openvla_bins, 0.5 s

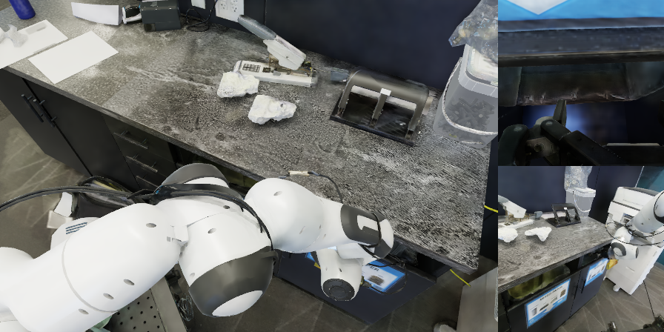R 326 171 1000, 38 -30 87, -88 -40 25, 88. Camera 758, 0 -59 -81

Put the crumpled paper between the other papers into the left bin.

111 137 116 120 120 132 255
